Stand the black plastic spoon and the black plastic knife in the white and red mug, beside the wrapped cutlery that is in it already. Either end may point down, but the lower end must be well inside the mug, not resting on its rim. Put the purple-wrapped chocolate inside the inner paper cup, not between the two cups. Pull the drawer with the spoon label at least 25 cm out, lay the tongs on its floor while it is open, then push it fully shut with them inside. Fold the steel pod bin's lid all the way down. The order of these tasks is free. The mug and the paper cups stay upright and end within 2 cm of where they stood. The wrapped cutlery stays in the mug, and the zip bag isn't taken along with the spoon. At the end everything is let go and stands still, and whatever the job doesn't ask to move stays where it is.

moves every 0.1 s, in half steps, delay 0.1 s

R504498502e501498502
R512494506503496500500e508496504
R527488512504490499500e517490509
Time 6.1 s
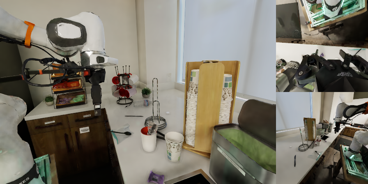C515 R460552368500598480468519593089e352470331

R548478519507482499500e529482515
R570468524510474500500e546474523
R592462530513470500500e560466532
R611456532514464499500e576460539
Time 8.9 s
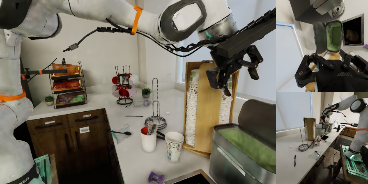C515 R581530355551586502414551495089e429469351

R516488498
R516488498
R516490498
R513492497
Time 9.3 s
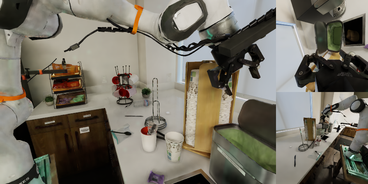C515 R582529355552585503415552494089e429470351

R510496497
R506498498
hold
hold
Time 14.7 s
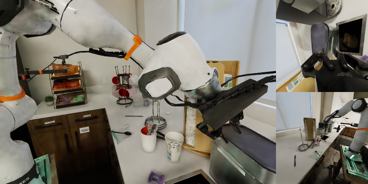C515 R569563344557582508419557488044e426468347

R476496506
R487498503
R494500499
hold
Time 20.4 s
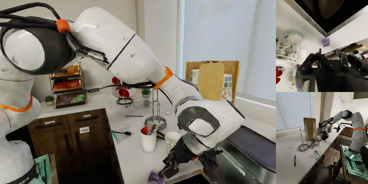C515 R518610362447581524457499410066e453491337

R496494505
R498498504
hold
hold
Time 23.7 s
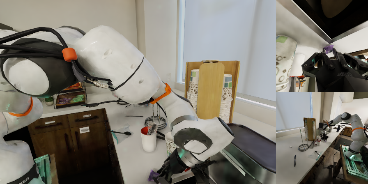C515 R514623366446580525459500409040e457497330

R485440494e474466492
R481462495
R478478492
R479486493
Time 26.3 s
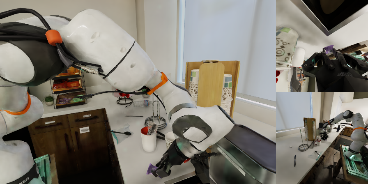C515 R513614365445580524459499409040e452491329

R530430519487514477490
R528410524484516472490
R524406527482516471490
R521410530481516469490
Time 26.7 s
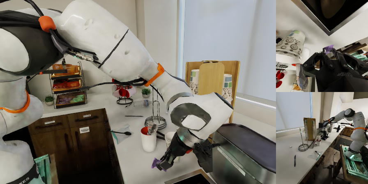C515 R518607367454586523453499412040e448487332

R524414540479518466490
R529416551477520464490
R535422564476522463490
R539428573476522460490
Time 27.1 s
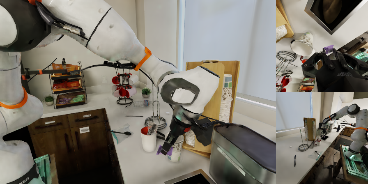C515 R525594373470594518445499417040e440478337

R540444578478520462490
R538458572477518464490
R534472560479516470490
R531482549483512475490
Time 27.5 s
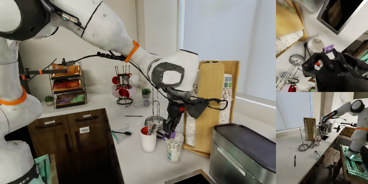C515 R531586385488599511436501423040e434473344

R528490539487510480490
R526492530488508481490
R524494524491506485490
R522494521492504486490
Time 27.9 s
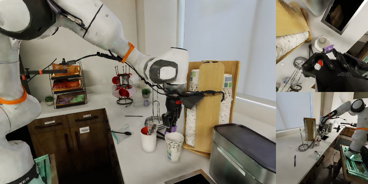C515 R534584392496600506433502426040e434472348

R520494520493504488490
R521494517493504488490
R522494518494504489490
R522494518494502489490
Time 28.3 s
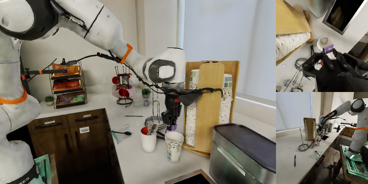C515 R535584395500600503431502428040e434472349

R522494516494502489490
R523494513495502491490
R520494510497500492490
R521494507498500494490
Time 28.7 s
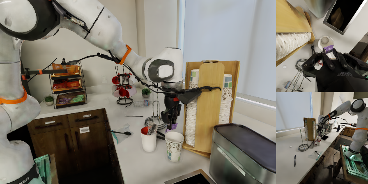C515 R536584397502600502430502428040e434472350

R519494505498500494490
R519496505498500494490
R515498506
R511500507
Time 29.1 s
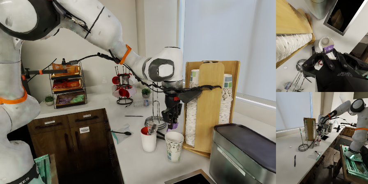C515 R537583397504600501430503429040e434472350

R506502505
R504502502
hold
hold
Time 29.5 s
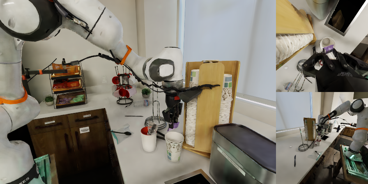C515 R538583397505600500430504428040e434473350

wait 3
R501510494498498501490
R504520489497496502490
R504530489497496502490
R504536492
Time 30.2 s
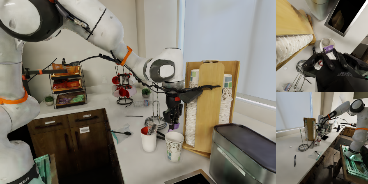C515 R539585396504600500431503428040e435473350

R505538496
R503538500
R501536502
R501536502
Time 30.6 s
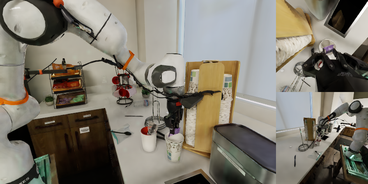C515 R539590396504600499431502427040e438475350

R498536501
R497538500
R497538500
R496536498
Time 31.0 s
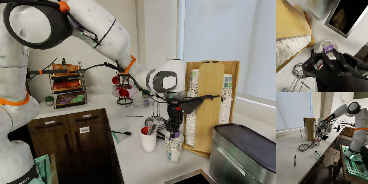C515 R540595396504600499432502427040e441477350

R494526499
R493524498
R493520498
R493520498
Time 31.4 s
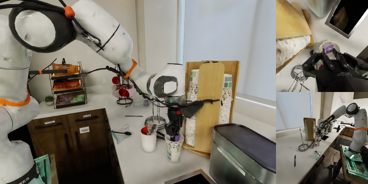C515 R540600396503600499432502427040e443479350

R493518498
R493518498
R493520498
R492516496
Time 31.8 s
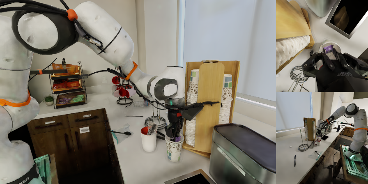C515 R540602396503600499432502427040e444480350

R492512496499500498514
R490506497499500498506
R490502497500500500506
R490502497
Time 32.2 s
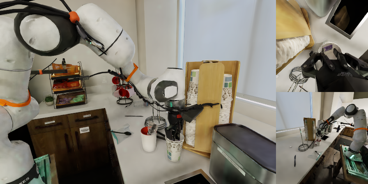C515 R540604396504600499432502427046e445481350

R490502497
R490502497
R490500497
R493498498
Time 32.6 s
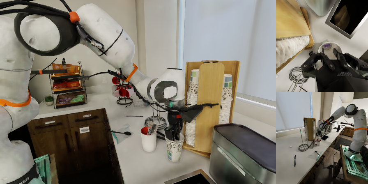C515 R540604396503600499432502427045e445481350

R495496496
R498494497
R498494497
R498494497
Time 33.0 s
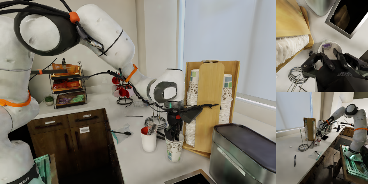C515 R540605396503600499432502427045e445481350

R496496498
R497498500
hold
hold
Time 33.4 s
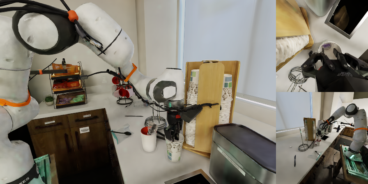C515 R539604396504600499432502427045e444480350

hold
R500470500
R500440500
R497410502498502501493
R489392506498502504493
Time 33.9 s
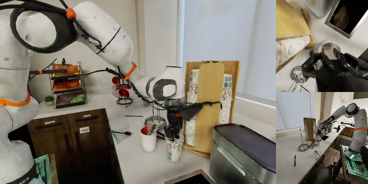C515 R540601396505600499430503428044e442479350

R476386521501506507493
R467386533502512509500
R459404542502522509500
R453422547501532504500
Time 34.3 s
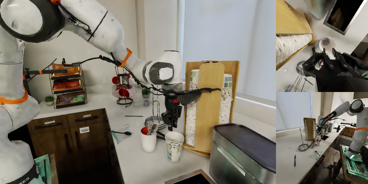C515 R537585398504600499427502432035e435473351

R450450549500540500500
R444472549499544496500
R437488546498548494500
R437492546498548491500
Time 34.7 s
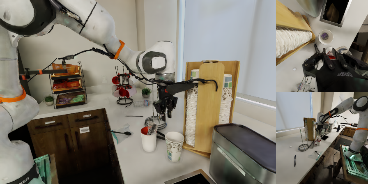C515 R530577405505600499414503448035e428469354

R440494547500550487500
R442492545499550486500
R442494543499550483500
R444494541499548483500
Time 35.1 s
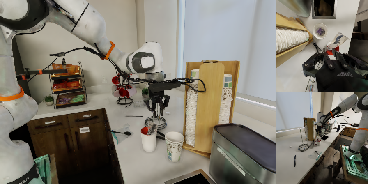C515 R521576413509600498404508473035e421466356

R444496539499548483500
R444498536500548480500
R444502536501546479500
R444506536502546480500
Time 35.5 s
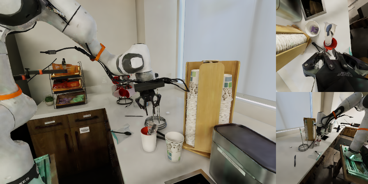C515 R512576419515599496401515499035e413464358

R441508535504544479500
R440510534506544478500
R439512535507544477500
R437514534510544477500
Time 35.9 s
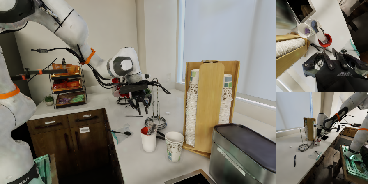C515 R503579425522597495406523524035e407462360

R436516535512544476500
R435518533513542475500
R435520533513542475500
R433520534516542475500
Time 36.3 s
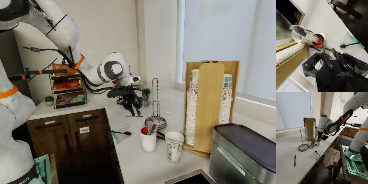C515 R493582429531595495417529548035e401461361

R434522536517542476500
R435522538519540475500
R437522539520540477500
R438522541523538477500
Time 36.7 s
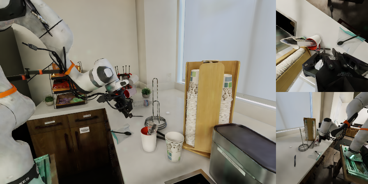C515 R482587434539592495434532568035e397461362

R441522541524538479500
R442524540526538478500
R444526541527538479500
R442528545530536479500
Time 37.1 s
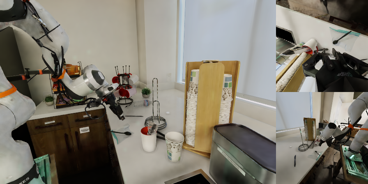C515 R471592438548588496454529584035e394461363

R441530548531536481500
R441534548532536483500
R447532549531534484500
R452530550529530488500
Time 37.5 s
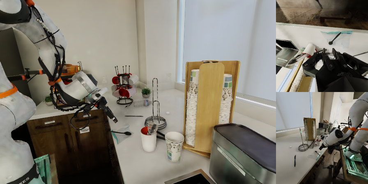C515 R461597442556583499474519595035e395462365

R460524549525524490500
R474514548518516494500
R481508548515512493500
R485504549515510493500e548514519
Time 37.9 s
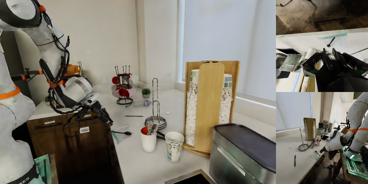C515 R454602443560580499487510599035e401463366

R486502551514508492500e546514520
R487502548512508493500
R490502546511506494500
R493504543511506494500
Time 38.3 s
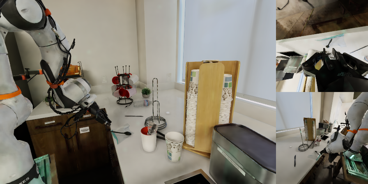C515 R451603445562579500493505600035e403463368

R496504544511506494500
R498504542509506495500
R499502541508502497500
R504498540
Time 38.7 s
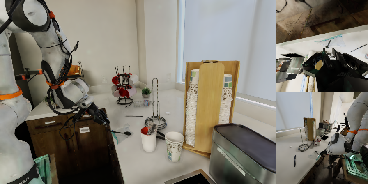C515 R449604446563577500498501600035e405464369

R507496538
R508494537
R508494537
R508494537
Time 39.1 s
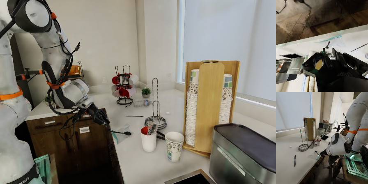C515 R448604446563577501498500600035e406464369

R506498531
R503502520
R500504510
hold
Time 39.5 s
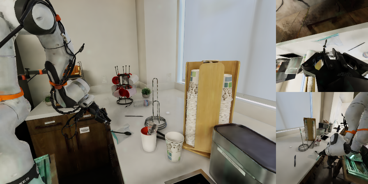C515 R449604450564577502497499600035e409465370

hold
R500496497
R500494497
R500494497
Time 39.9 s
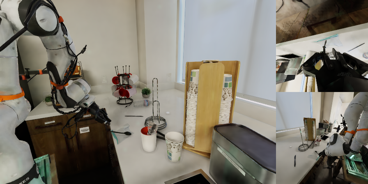C515 R449605451564577502497499600035e411466371

R500494497
R502494496
R502494496
R502494496
R502496496
R499498496
R499500496
R496502495
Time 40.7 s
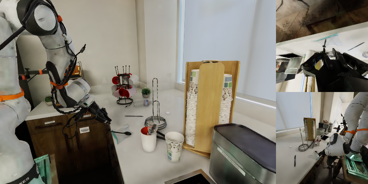C515 R450604451564576503497499600035e410466371

R496502495
R496502498
hold
hold
